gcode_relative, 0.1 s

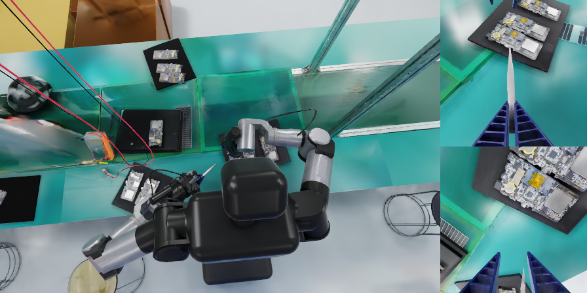R 330 5 160, 14 20 -97, -78 -59 -23, 35. L 225 134 114, 51 -67 -54, -80 -60 -1, 9. Camera 0 55 1288, 30 -2 -95, -9 -100 -1

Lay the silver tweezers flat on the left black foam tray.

T1 G91 G1 X0.4 Y3.3 Z1.8 A1.9 B-0.8 C1.1 S36.0
T2 G91 G1 X-6.2 Y7.3 Z1.6 A0.0 B-0.2 C1.3 S0.0
